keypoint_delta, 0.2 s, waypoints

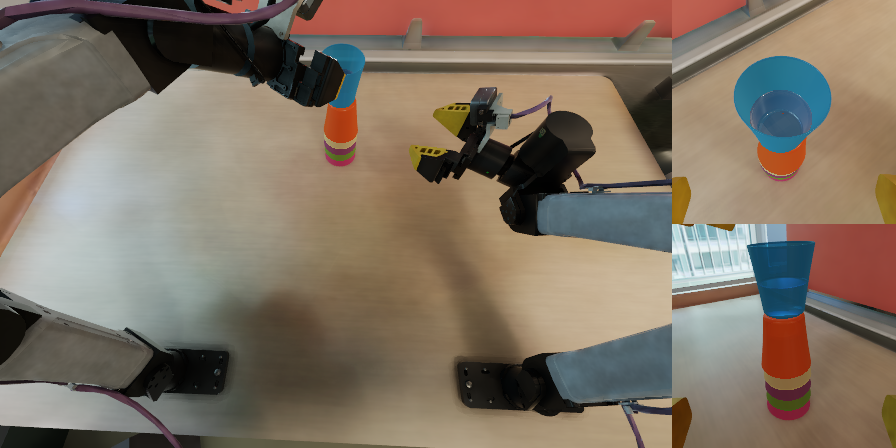R 160 368 345, -83 2 55, 55 2 83, 93. L -45 269 384, 53 60 61, 76 -1 -65, 93. Camera 559, -1 91 41, 100 1 0

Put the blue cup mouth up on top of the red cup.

R500500500497500496502501504 L493492494506498495503497504
